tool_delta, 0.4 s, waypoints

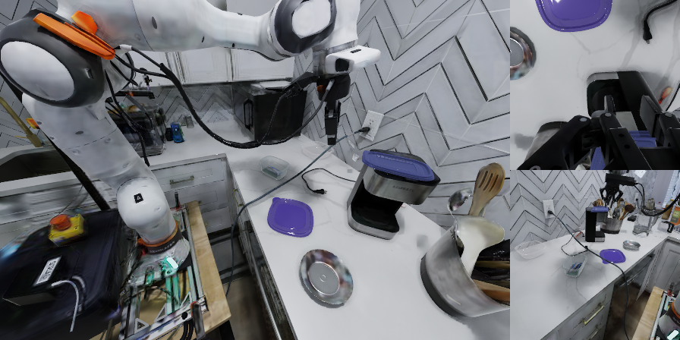R 219 197 434, 22 98 -3, 42 -6 91, 31. Camera 515, -1 57 82, 100 2 0

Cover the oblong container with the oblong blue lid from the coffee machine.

R341469506496506519501
